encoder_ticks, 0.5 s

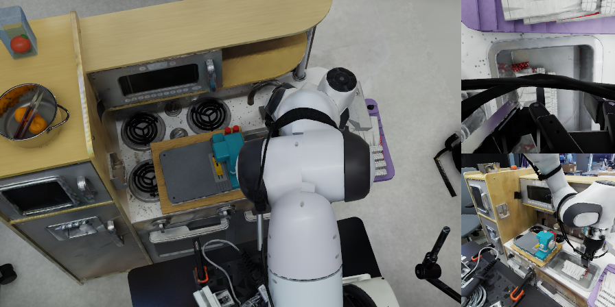R joints -5 51 -16 -104 31 155 -131, 601 -235 109, 9 -1 -100, -100 2 -9, 43. Camera -21 131 1462, 41 -8 -91, -19 -98 0
1991,2623,1870,869,2399,3811,555,43

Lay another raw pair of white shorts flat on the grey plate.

1856,2690,1855,986,2381,3725,479,42
